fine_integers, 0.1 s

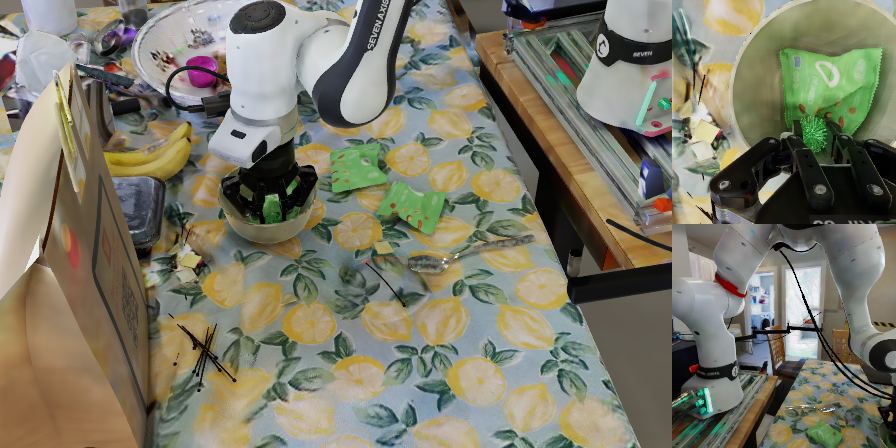R 569 31 40, 0 1 -100, -100 6 0, 27. Camera 762 1011 998, -20 -69 -70, -96 28 0
56943,3129,4011,-21508,22841,102,2727

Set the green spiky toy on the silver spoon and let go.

56979,2999,4048,-21453,22922,-35,0
